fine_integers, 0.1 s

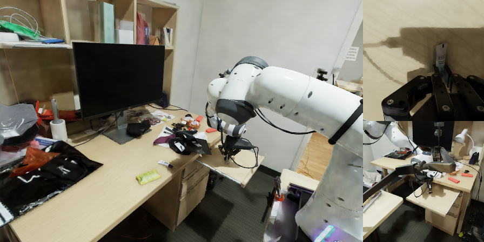R 422 -395 -62, 5 -8 -100, 83 56 0, 13. Camera 178 585 590, 47 -78 -42, -83 -55 10
42226,-39491,-6197,14339,27032,-680,1280

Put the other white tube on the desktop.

41984,-39407,-6196,14339,27034,-682,5
